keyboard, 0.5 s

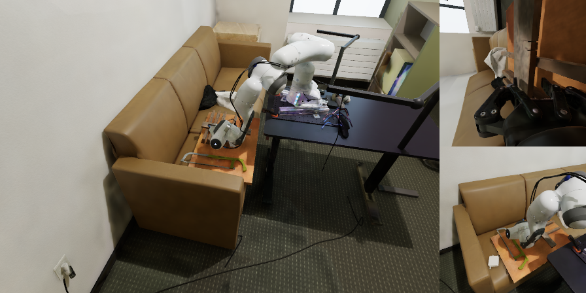R 43 1095 1346, 19 43 88, -11 90 -41, 56. Camera 1197, 0 68 73, 100 0 0

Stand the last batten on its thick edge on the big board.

> d3 w10
